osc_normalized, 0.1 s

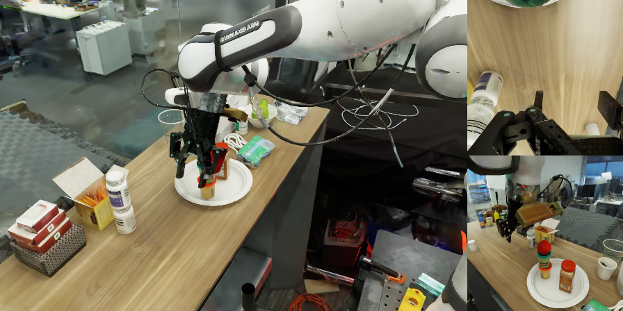R 620 57 148, 4 37 -93, -100 8 -1, 57. Camera 201 630 702, 39 -72 -57, -88 -47 0

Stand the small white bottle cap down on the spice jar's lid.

[-0.055, 0.138, -0.057, 0.094, -0.010, -0.023, -0.36]
